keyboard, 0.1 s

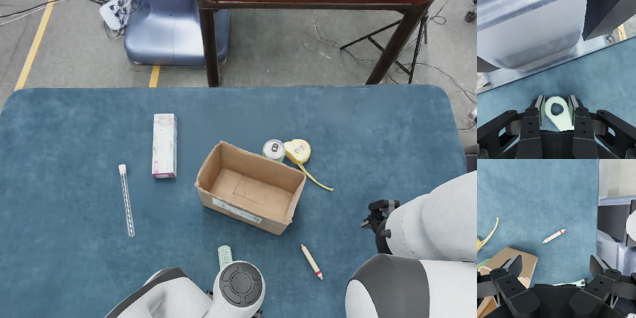R 235 571 64, -1 100 -1, -6 -1 -100, 85. L -9 852 -41, -6 98 -16, -94 0 33, 30. Camera 873, 1 92 39, 100 -1 0

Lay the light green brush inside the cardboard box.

L> d1 r16 w3 q1 x29
